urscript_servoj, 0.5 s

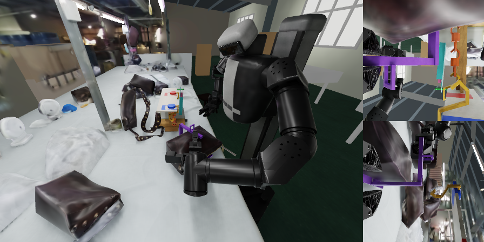R joints 47 -69 32 -104 -7 -64 -23, 177 -183 180, 74 67 0, 67 -74 0, 27. L joints -43 52 -58 -83 102 73 -51, 300 70 212, -26 -97 -1, 0 -1 100, 14. Camera 482 658 662, -15 -84 -52, -98 18 -1
servoj([0.8232, -1.1999, 0.5631, -1.8103, -0.1181, -1.1193, -0.3980]) # right
rq_move(181) # right
servoj([-0.7548, 0.9056, -1.0103, -1.4432, 1.7723, 1.2714, -0.8909]) # left
rq_move(216) # left

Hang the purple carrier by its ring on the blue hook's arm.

rq_move(178) # right
servoj([-0.7525, 0.9097, -1.0062, -1.4491, 1.7842, 1.2676, -0.8898]) # left
rq_move(255) # left
